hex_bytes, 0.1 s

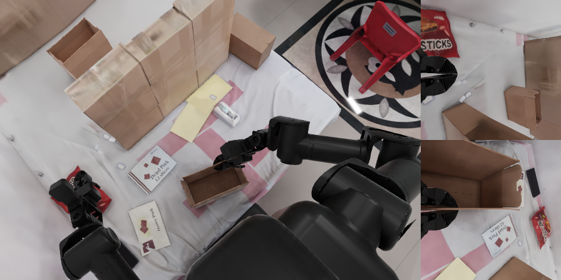R 27 959 180, -60 76 -25, -39 0 92, 3. L -448 918 139, -43 59 69, 83 -4 55, 0. Camera 1101, 0 96 28, 100 0 0

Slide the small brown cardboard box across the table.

7568257726EE7EA93AFFF800800800800800800FFF
